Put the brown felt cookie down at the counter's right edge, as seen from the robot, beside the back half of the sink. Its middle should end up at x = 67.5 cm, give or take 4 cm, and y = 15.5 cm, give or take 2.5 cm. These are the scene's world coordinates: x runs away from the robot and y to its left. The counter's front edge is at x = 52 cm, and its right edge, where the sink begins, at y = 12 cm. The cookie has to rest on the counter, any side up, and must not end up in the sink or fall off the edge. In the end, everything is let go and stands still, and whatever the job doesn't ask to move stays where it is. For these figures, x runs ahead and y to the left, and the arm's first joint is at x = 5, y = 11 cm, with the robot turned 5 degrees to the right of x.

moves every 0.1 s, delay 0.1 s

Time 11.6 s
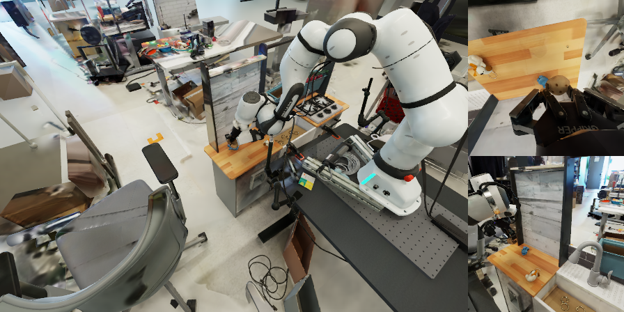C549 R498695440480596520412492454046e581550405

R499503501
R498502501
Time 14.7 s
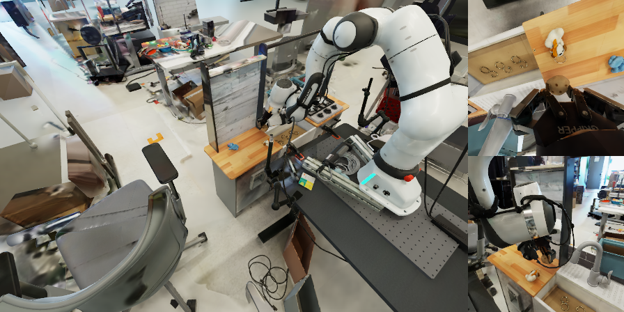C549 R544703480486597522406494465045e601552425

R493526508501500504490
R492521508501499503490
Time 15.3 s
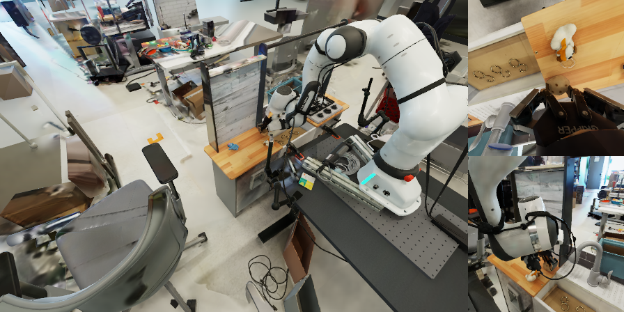C549 R545712482485597522406494465045e599560427

R492510504501500503490
R492510504501500503490
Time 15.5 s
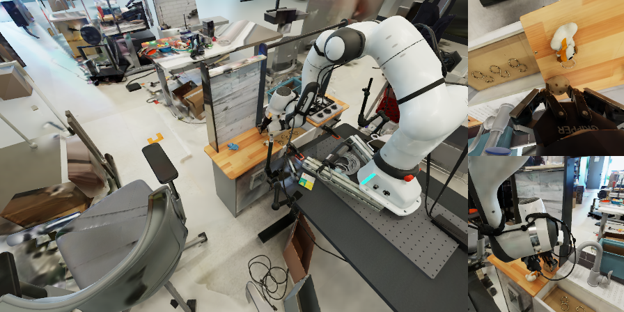C549 R545713482485596522406494465045e599562427

R493509503501499503490
R493508503501499503490
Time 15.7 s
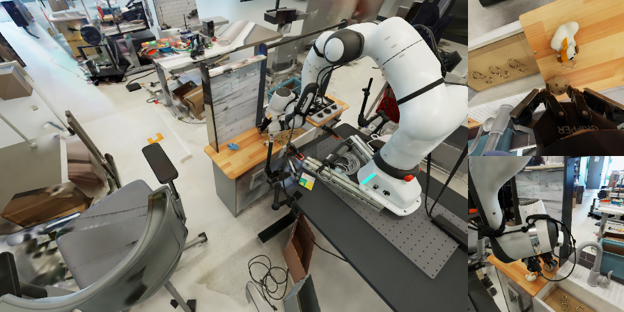C549 R545714482486597522406494466045e599563427

R493506503501499503533
R493504503501499503533
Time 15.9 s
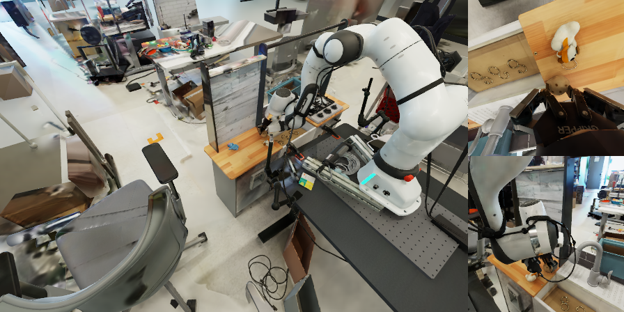C549 R545715482486597522406494466045e599563427

R493503503501499503533
R493503503501499503525
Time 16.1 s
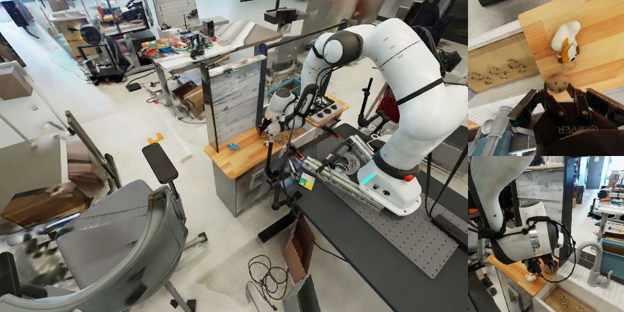C549 R545716482486597522406494466058e598564427

R493503503501499503515
R495503502501499502506
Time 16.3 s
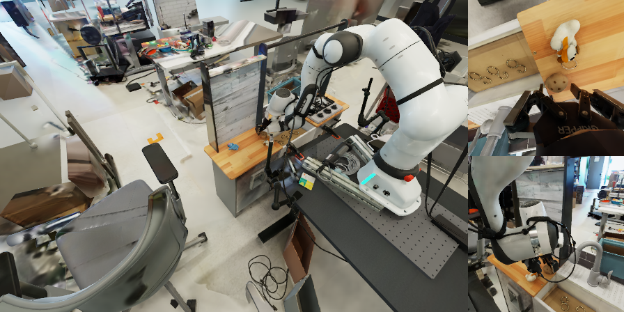C549 R544716482485596522406493465076e598564427

R497502501
R498501501
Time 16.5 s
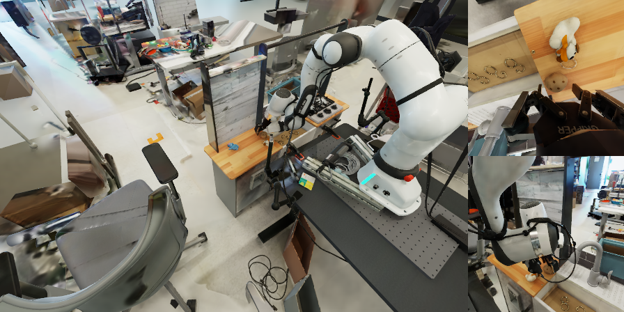C549 R544716483483596522407492465078e598565428

hold
hold
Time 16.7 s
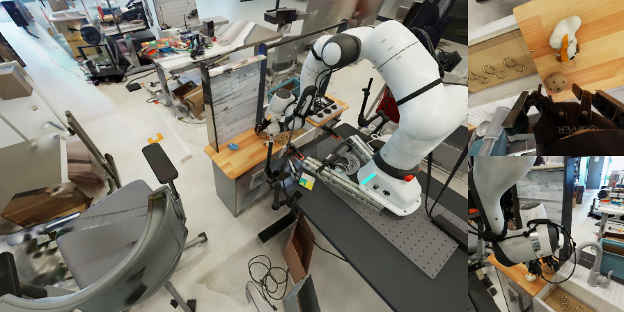C549 R543717483483596522407492465078e598565428

hold
hold
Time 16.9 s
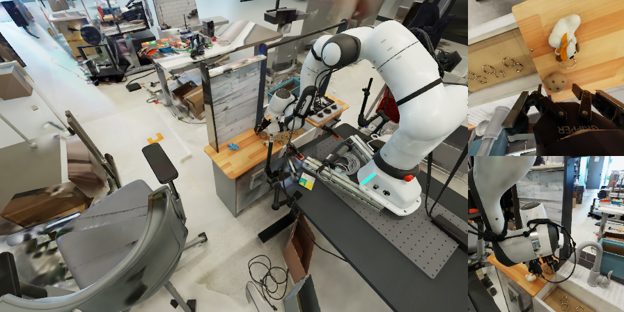C549 R543717483483596523407492464078e598566428

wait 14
R503490496
R505481494
R509463487
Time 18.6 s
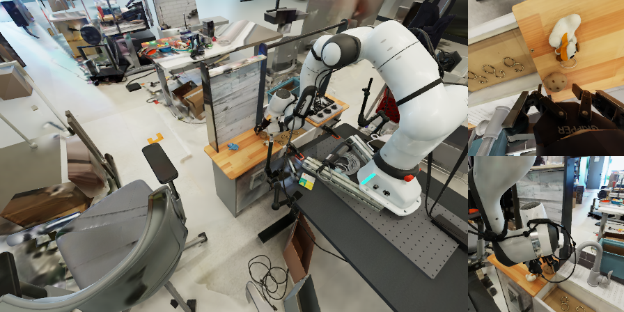C549 R543716483483596523407492464078e598565427

R513447480
R518438472500501500510
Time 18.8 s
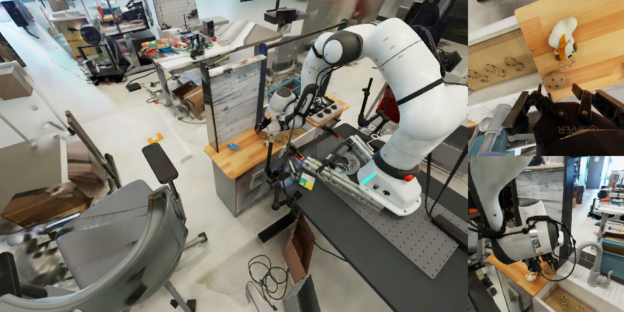C549 R543713482483596523407492464078e598561427

R522434465500501500510
R521443465500501500508
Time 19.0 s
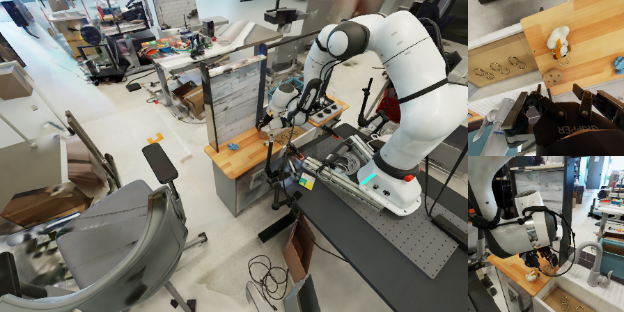C549 R545705480482596523407492464085e599554424

R520454467
R514471475
